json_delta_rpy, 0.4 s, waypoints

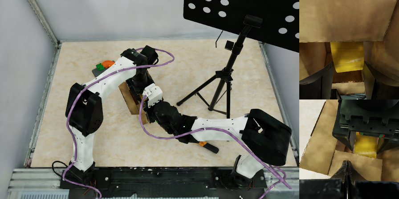R 264 63 134, 74 58 -32, 61 -79 -3, 0. L 326 64 107, 13 -1 -99, 46 -89 7, 46. Camera -158 16 950, 48 3 -87, 0 -100 -3

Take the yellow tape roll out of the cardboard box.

{"right": {"position": {"x": -6.7, "y": -1.2, "z": -15.3}, "rotation": {"roll": -3.0, "pitch": 2.0, "yaw": 1.8}}, "left": {"position": {"x": 3.8, "y": 7.9, "z": 10.1}, "rotation": {"roll": 3.2, "pitch": 1.1, "yaw": -1.9}, "grip": 0.00}}
